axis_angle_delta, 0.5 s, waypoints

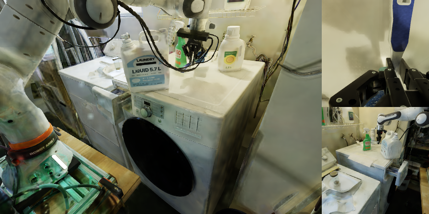R 721 -231 148, 0 14 -99, -4 99 14, 15. Camera -62 -591 413, 67 52 -53, 57 -82 -8

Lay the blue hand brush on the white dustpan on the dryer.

position: -3.0 -2.1 20.1; rotation: -0.63 -0.77 0.05 7.6; gripper: 0.0
